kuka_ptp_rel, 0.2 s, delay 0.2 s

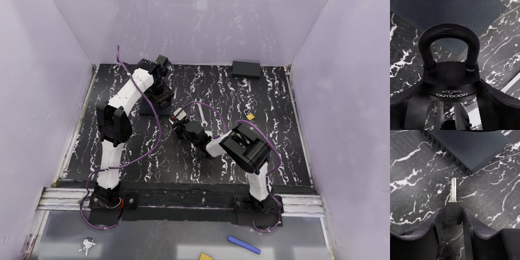R joints 48 114 46 52 3 -2, 343 61 51, 68 68 -28, 72 -69 6, 25. L joints -23 132 128 -78 -10 -63, 429 122 107, 19 9 -98, 64 -76 6, 55. Camera -130 -46 929, 46 1 -89, 2 -100 0

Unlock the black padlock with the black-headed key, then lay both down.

R: PTP_REL {A1 1.48, A2 2.42, A3 5.91, A4 -4.89, A5 -2.19, A6 -0.50}
R: GRIP(0.0)
L: PTP_REL {A1 3.01, A2 -1.72, A3 0.56, A4 -3.12, A5 1.66, A6 2.27}
L: GRIP(12.8)
